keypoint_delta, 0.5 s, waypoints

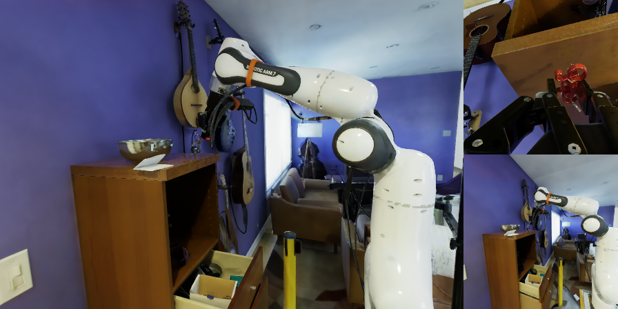R -96 30 888, -36 89 29, -62 0 -79, 27. Camera 715, -1 12 99, 100 4 0

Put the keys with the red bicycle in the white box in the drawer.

R552491439483502475517502517
